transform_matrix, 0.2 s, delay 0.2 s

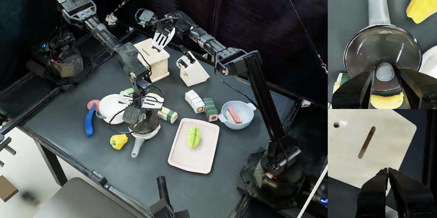R 236 154 154, 19 51 -84, 95 12 29, 0. L -67 9 80, 0 1 -100, -36 93 1, 25. Camera -605 -449 915, 55 37 -75, 57 -82 1
right matrix: -0.248 0.949 0.193 0.236 0.853 0.119 0.508 0.154 0.459 0.291 -0.839 0.154; gripper: 0.000
left matrix: -0.933 -0.359 0.003 -0.067 -0.359 0.933 0.014 0.009 -0.008 0.012 -1.000 0.080; gripper: 0.025

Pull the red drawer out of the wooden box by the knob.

right matrix: -0.247 0.949 0.194 0.237 0.839 0.109 0.534 0.163 0.485 0.295 -0.823 0.160
left matrix: -0.935 -0.354 0.001 -0.067 -0.353 0.935 0.012 0.008 -0.005 0.011 -1.000 0.064; gripper: 0.000
